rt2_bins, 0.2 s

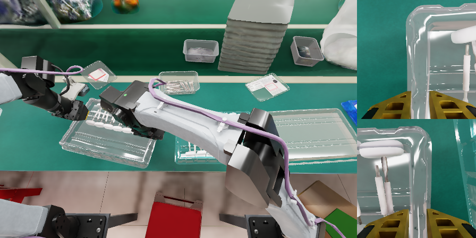R 289 81 67, 25 -7 -97, -24 -97 1, 12. L 353 355 68, 26 -7 -96, -23 -97 0, 12. Camera 59 -6 560, 49 1 -87, 1 -100 0

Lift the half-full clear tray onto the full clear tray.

0 129 115 135 129 127 129 255 127 117 134 129 128 129 255
